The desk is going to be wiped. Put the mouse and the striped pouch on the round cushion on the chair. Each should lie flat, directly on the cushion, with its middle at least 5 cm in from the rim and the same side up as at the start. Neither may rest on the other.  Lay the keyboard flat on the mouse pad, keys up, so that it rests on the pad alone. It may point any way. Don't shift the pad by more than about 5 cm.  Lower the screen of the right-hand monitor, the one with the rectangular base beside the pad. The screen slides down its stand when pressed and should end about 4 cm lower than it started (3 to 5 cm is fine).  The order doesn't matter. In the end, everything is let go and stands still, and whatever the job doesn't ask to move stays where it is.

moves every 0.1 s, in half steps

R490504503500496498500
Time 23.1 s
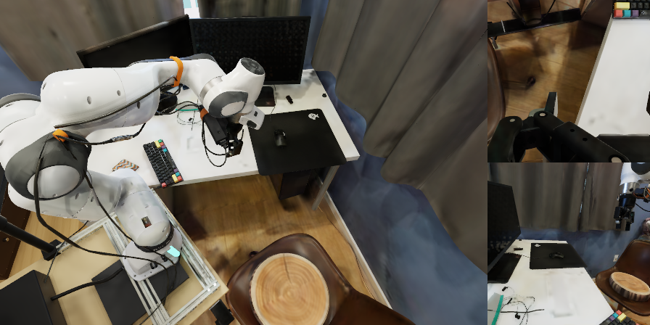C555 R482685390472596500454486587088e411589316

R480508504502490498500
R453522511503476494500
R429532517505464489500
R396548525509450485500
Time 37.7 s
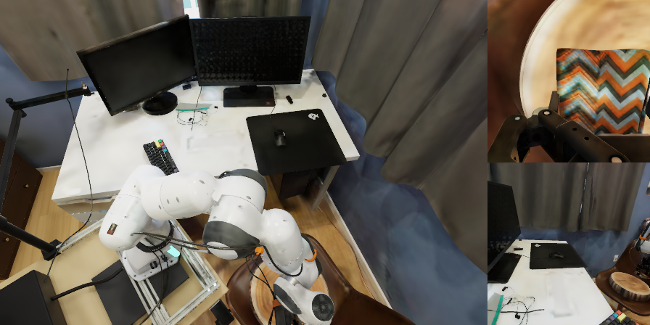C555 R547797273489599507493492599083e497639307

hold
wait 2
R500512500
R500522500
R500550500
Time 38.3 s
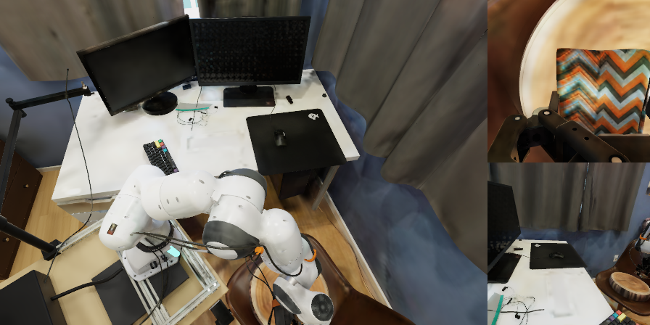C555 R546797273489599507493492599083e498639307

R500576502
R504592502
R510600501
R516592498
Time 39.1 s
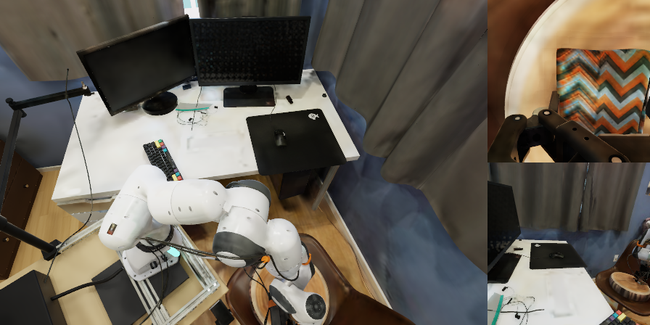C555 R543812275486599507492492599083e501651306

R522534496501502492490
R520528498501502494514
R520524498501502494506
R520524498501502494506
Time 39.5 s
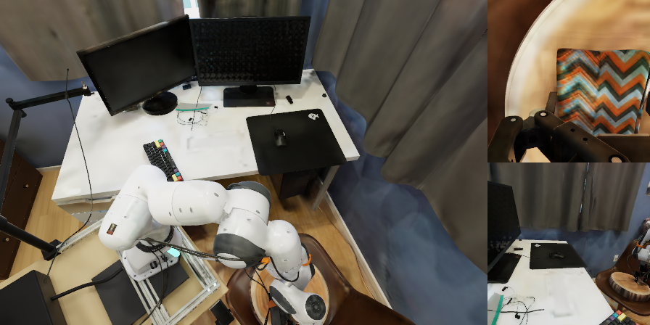C555 R544813274487599507492492599088e501652306

R518524498501502494500
R514524499
R508518499
R506512499
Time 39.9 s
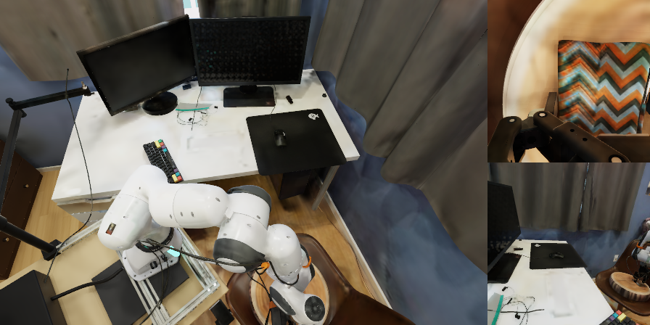C555 R545816274489599507493492599089e501654304

R504504500
hold
R500494502
R498494502
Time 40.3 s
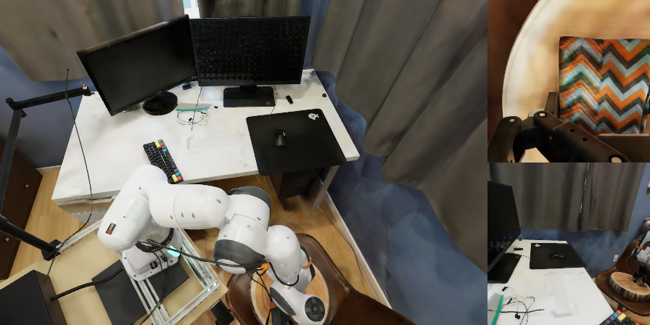C555 R546817274489599507493492599089e501655304

R496494502
R496494502
R496494502
R496494502
R496494502
R496496502
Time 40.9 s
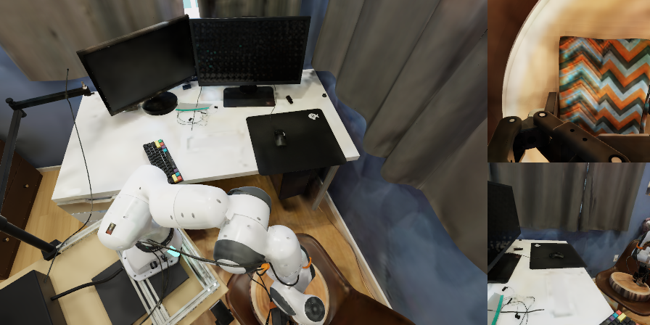C555 R546817274489599507492492599089e501655304

R496496502
R496496502
R496496502
R498496500
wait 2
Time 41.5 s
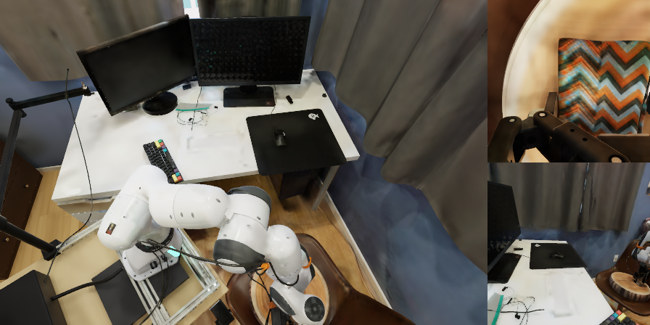C555 R546816274489599507492492599089e501654304

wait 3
R502486500
R504472498
R508434497
R508402495
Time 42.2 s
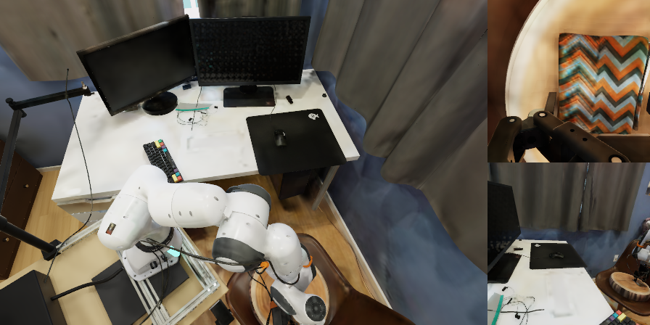C555 R547812274491599507492492599089e501651305

R505376514500494502500
R499360534500490504500
R492370581500480504500
R486386618500472504500
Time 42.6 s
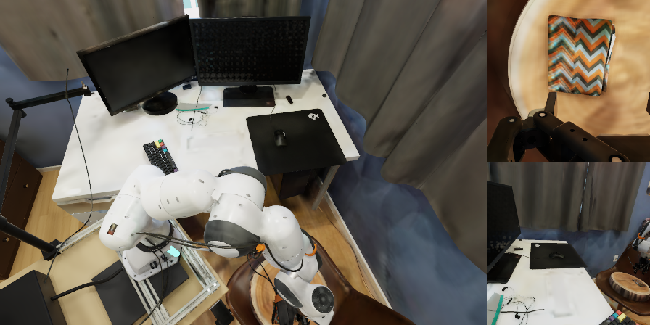C555 R551794280493600507487492599089e497637310

R479404647498464504500
R476418661498462502500
R481424663496460500500
R486426658496462498500
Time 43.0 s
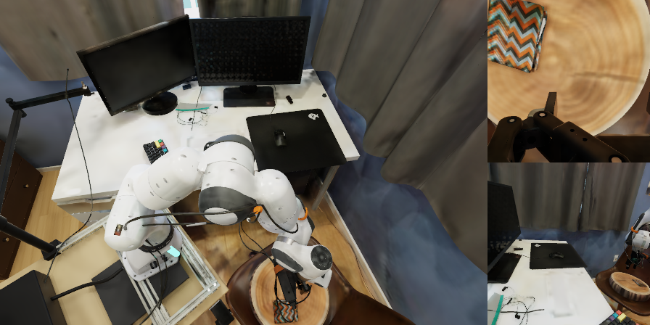C555 R550783306492599506468491594089e492624323

R490424654494462497500
R493424651495464494500
R495424651495464494500
R497426651495464494500
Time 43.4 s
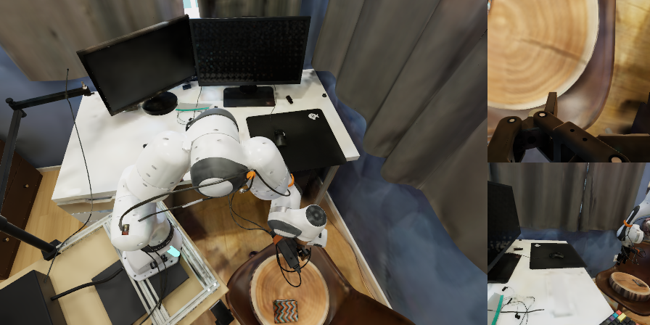C555 R550772332494600504448493585089e485615335

R499426651493464495500
R501428651493466495500
R500430653496466496500
R500430653496466498500
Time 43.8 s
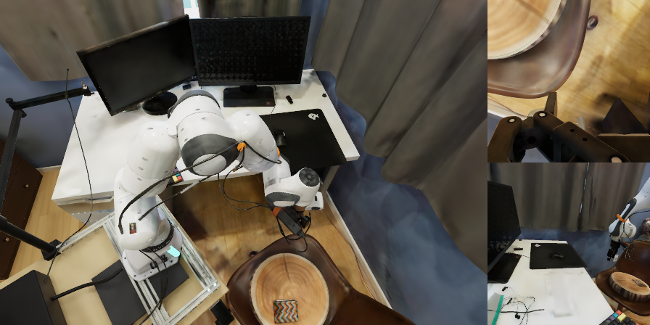C555 R550762359498600503432496573089e477609344

R499434651494464499500
R504438652494464499500
R508446656494464499500
R510452658494464499500
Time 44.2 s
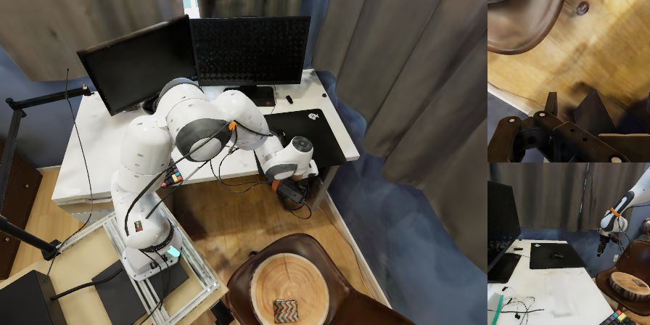C555 R548753385500600503418498557089e471607350

R512460660492462501500
R515466661492462501500
R519476663492462501500
R521486667492462501500
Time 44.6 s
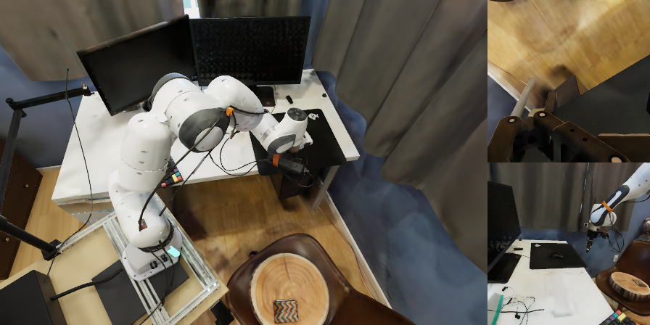C555 R546745411500600504408499538089e469608357

R523498667492462501500
R526504670490460501500
R528508672490458499500
R530508674492458499500
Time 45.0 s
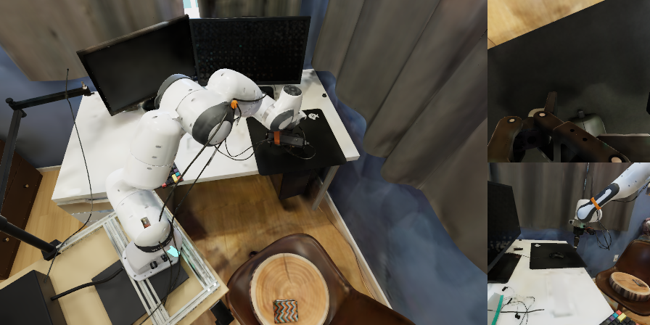C555 R544742438500600503402499518089e471615366

R531514664492462499500
R532522654492466499500
R535544623492476499500
R538564597492484499500
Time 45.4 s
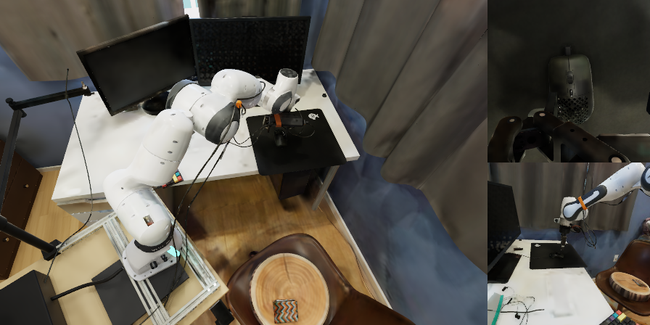C555 R543742461499600503400499501089e474627375

R538568560492492497500
R538562536492496497500
R536542516492500497500
R533524505492500497500
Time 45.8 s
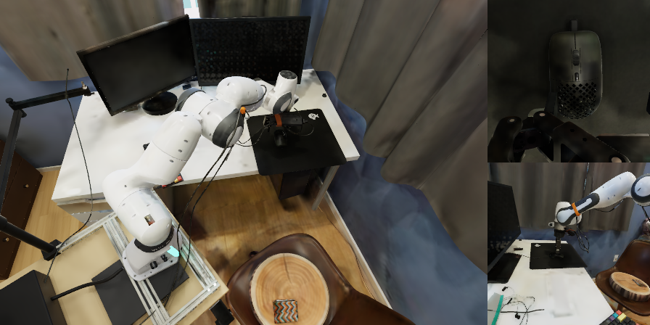C555 R544750468498600503400499498089e476637381

R530510499492500497500
R526506495492500497500
R521508492492500497500
R519510490492500497500
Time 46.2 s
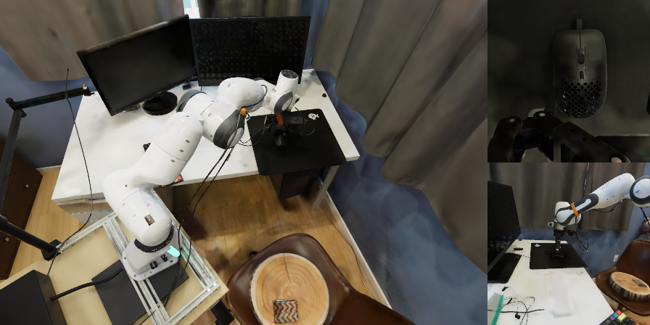C555 R546750468499600502400499497089e477639381

R519510494494502497500
R516504500
R512498503
R508496501
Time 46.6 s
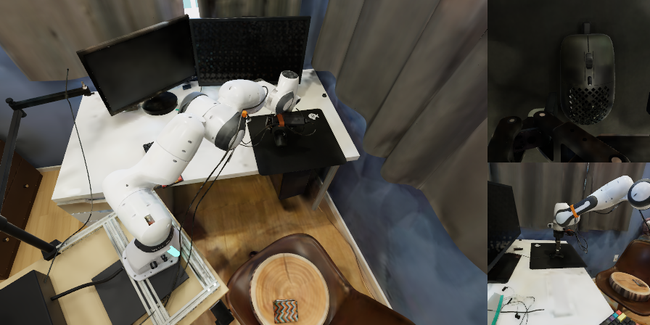C555 R548751468500600500400500498089e477641382

R504494500
hold
hold
hold
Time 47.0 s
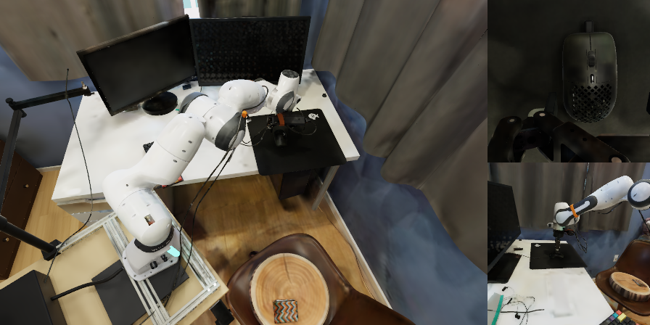C555 R548751468500600500400500499089e477642382

R498500496
R498500496
hold
R498500496
R498500496
R498500496
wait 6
R502504504500494500500
R505510508500490500500
R507528509500486500500
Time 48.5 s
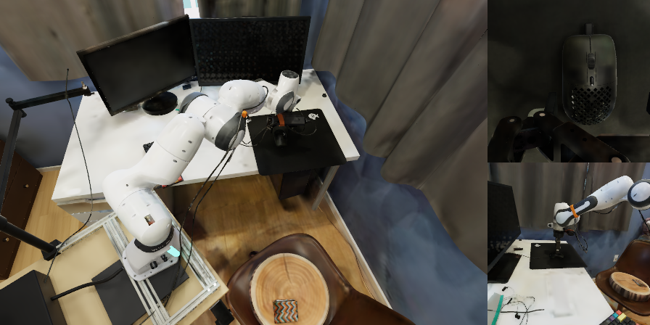C555 R548751468500600499400500497089e477642382

R509546513500484500500
R509562513502486500500
R512572517502490500500
R514564521504494500500
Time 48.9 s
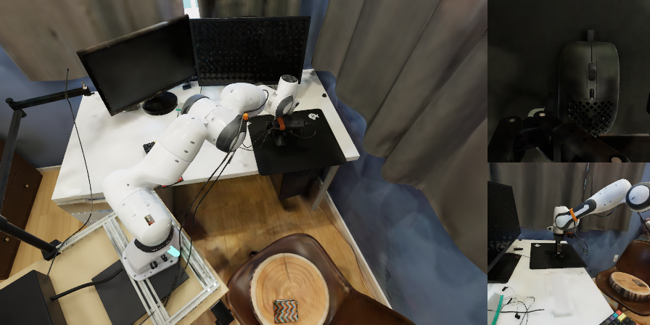C555 R547758466499600497400499493089e478645383

R517554524506494497500
R517536524506496497500
R517522524506496497500
R517514524506496497460
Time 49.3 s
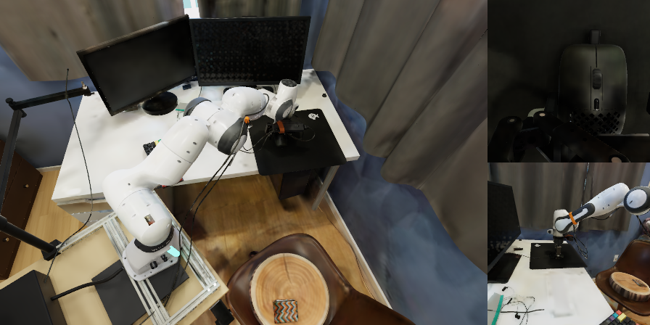C555 R547762466499600497400499493087e479648383

R514512523506496497460
R514512523506496497460
R510514521506496497460
R508514519504496500460
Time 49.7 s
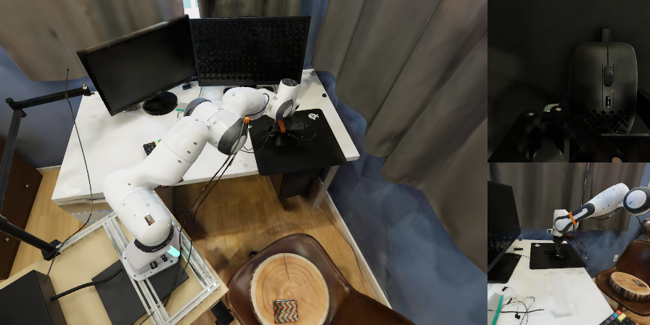C555 R548762467499600498400499492067e479649383

R508514517504498500460
R506514516504498500460
R503514514
R503514512
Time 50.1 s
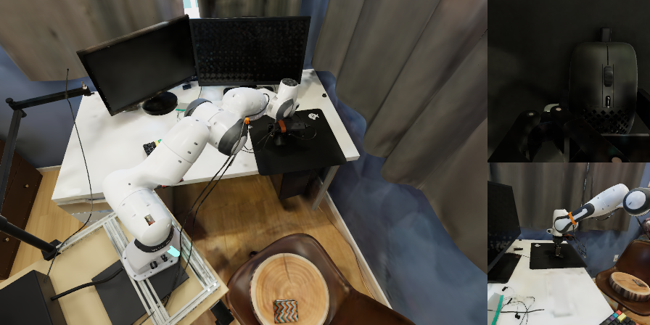C555 R549762468500600498400499490067e479649384

R503514512
R503514512
R503514512
R503514512
R503514512
R503514512
R503514512
R503514512
R503514512
R503514512
R503514512
R503514512
R503514512
R503514512
R503514512
R503502512
R503488512
R503454508
R502418502502502500490
R501402472502508500490
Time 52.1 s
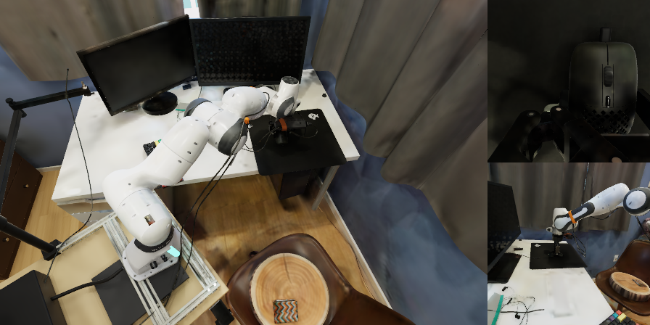C555 R551758470501600500400501491067e479648383

R496396442500514502490
R492422386498526504490
R488452344497534506490
R485478315499542506490
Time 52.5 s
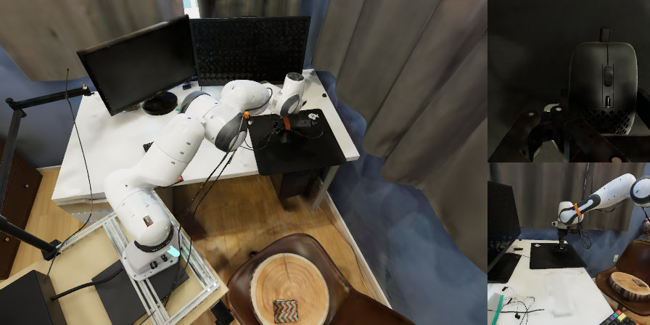C555 R554749461502600500400502498067e479638378

R482492301501546506490
R475494297500546504490
R471490300502548504490
R470488304502548504490
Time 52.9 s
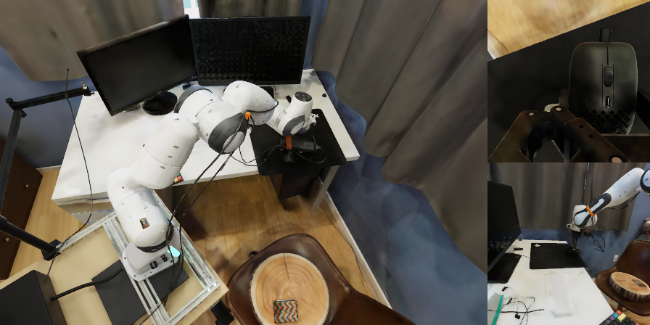C555 R558752430501600498402502520067e479624367

R468486306502548504490
R470492310502550504490
R471500314504550504490
R471512320504552504490
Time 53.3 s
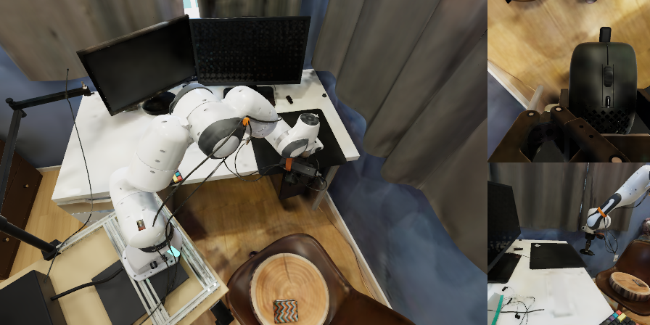C555 R559754402500600498409501541067e478617357

R472520324504554504490
R472532330504556504490
R475540336505556506490
R476550342505556506490
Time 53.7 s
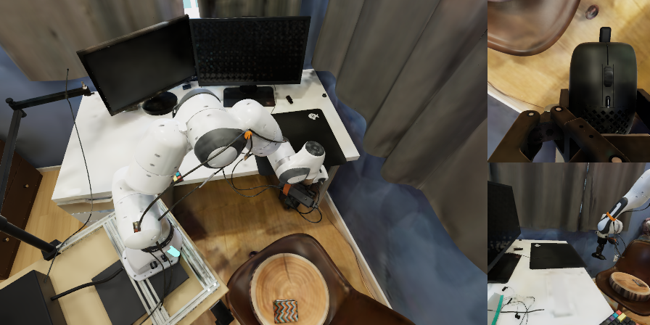C555 R559762376497600499422499563067e481615350

R480556347505558506490
R482566349503558506490
R487574351503558508490
R489578352503558508490
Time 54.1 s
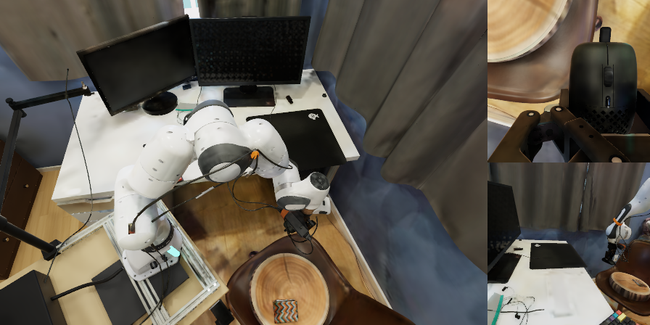C555 R557772351494600501441496581067e486619342

R493578354503558506490
R499578353503560506490
R503578357503560506490
R506574367503556506490
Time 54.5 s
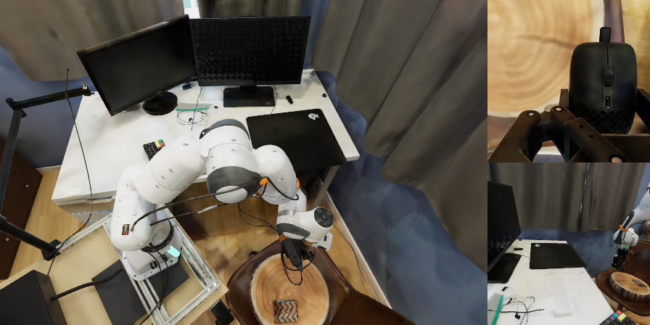C555 R556784327490599503465494593067e493627334

R507570377502552504490
R508560401502544504490
R508550419502538504490
R507534447504530502490
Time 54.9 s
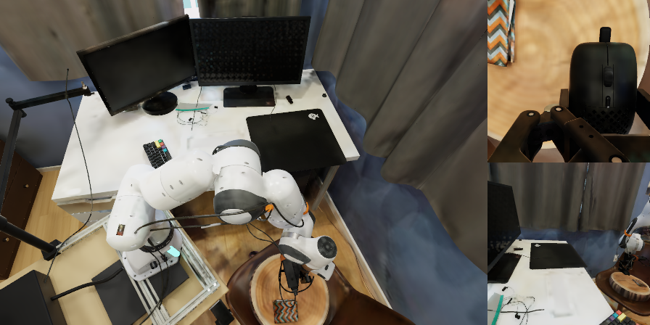C555 R557794310489599505483494598067e498635325

R505520467504524502490
R503508488504518502490
R502498500504514502490
R499494506504512502490
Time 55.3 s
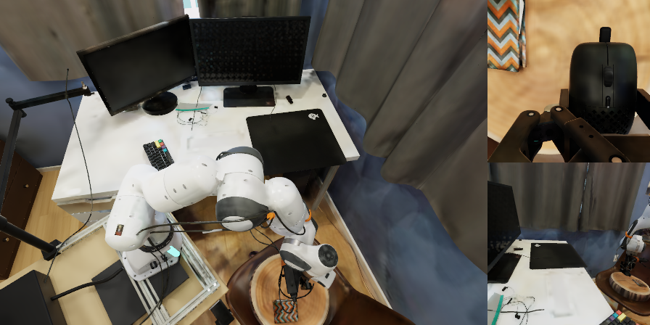C555 R558796307490599505488493599067e499638323

R497492506504510502490
R495492507504510502490
R493492507504510502490
R493492507502508502490
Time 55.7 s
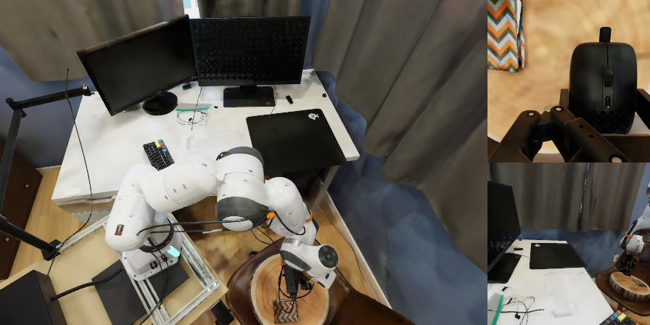C555 R558796307490599506491493599067e500638323

R493492507
R492492505
R494492505
R496492504
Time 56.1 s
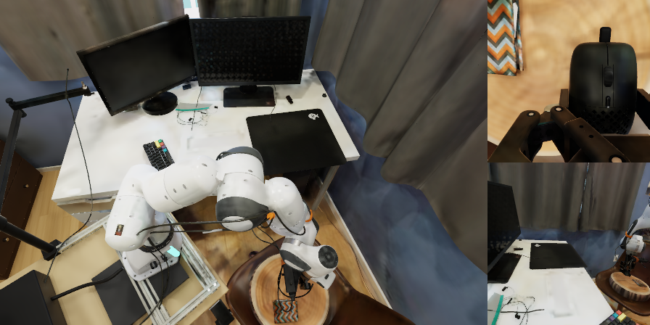C555 R558796307490599507493492599067e499638323

R496492502
R496494502
R496496500
R496498500
